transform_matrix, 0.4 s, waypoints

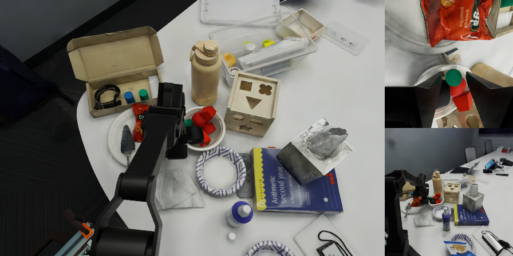R 380 254 83, 42 22 -88, 63 63 46, 38. Camera 156 3 761, 32 29 -90, 66 -75 0
matrix: -0.654 0.629 0.420 0.380 0.747 0.626 0.224 0.254 -0.122 0.460 -0.879 0.083; gripper: 0.038

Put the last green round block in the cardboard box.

matrix: -0.655 0.628 0.421 0.385 0.746 0.625 0.229 0.255 -0.119 0.464 -0.878 0.080; gripper: 0.034
